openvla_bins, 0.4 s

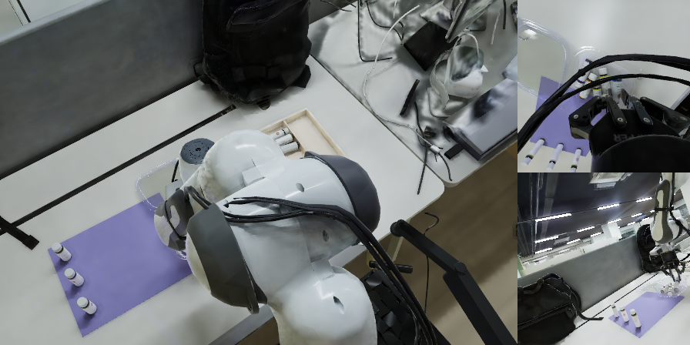R -118 138 1138, -1 52 85, 83 47 -28, 22. Camera 1117, 0 -51 -86

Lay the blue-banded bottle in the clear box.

128 132 135 128 128 128 0
